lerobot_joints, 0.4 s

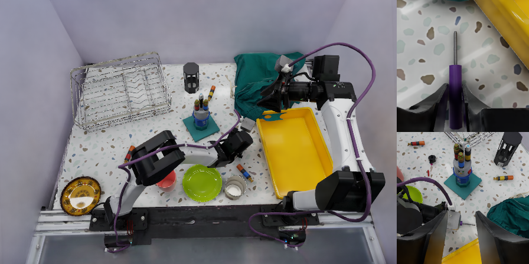R joints -5 78 81 -54 -63 -48, 313 -188 302, 36 87 -35, 92 -38 0, 39. L joints -65 125 76 8 -27 -22, 288 -148 19, 70 -41 -59, -50 -86 0, 16. Camera -178 23 961, 49 -1 -87, -3 -100 0
{"right_j1.pos": -5.2, "right_j2.pos": 77.9, "right_j3.pos": 80.8, "right_j4.pos": -53.6, "right_j5.pos": -63.0, "right_j6.pos": -47.8, "right_grip.pos": 45, "left_j1.pos": -64.6, "left_j2.pos": 125.0, "left_j3.pos": 76.4, "left_j4.pos": 7.7, "left_j5.pos": -27.1, "left_j6.pos": -21.6, "left_grip.pos": 19}

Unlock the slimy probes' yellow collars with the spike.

{"right_j1.pos": -5.2, "right_j2.pos": 77.9, "right_j3.pos": 80.8, "right_j4.pos": -53.6, "right_j5.pos": -63.0, "right_j6.pos": -47.8, "right_grip.pos": 45, "left_j1.pos": -62.0, "left_j2.pos": 114.7, "left_j3.pos": 76.1, "left_j4.pos": -12.1, "left_j5.pos": -21.5, "left_j6.pos": -9.9, "left_grip.pos": 0}
